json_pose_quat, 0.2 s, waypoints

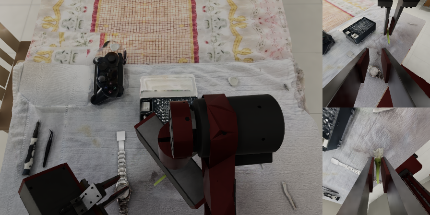R 430 -75 108, -1 0 -100, -79 -61 1, 11. L 394 32 142, 46 -58 -67, -78 -63 1, 20. Camera 363 -60 624, 38 1 -92, 0 -100 -1
{"right": {"position": [0.430, -0.075, 0.108], "rotation": [0.001, 0.898, -0.440, -0.006], "gripper": 0.011}, "left": {"position": [0.394, 0.032, 0.142], "rotation": [0.179, 0.825, -0.393, 0.366], "gripper": 0.020}}

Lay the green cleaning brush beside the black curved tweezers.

{"right": {"position": [0.429, -0.044, 0.109], "rotation": [0.001, 0.886, -0.464, -0.006], "gripper": 0.000}, "left": {"position": [0.395, 0.010, 0.135], "rotation": [0.189, 0.814, -0.414, 0.361]}}
